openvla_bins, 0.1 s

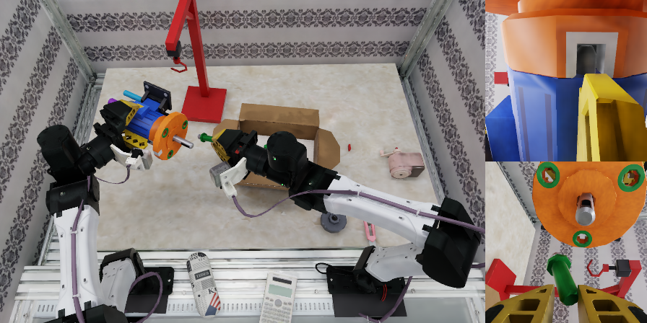R -57 -45 767, -84 -38 38, -8 -61 -79, 15. L -238 -89 775, 59 -63 50, -5 60 80, 86. Camera 956, -2 -49 -87

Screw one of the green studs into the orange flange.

127 128 128 135 127 126 0 128 128 128 128 128 128 125
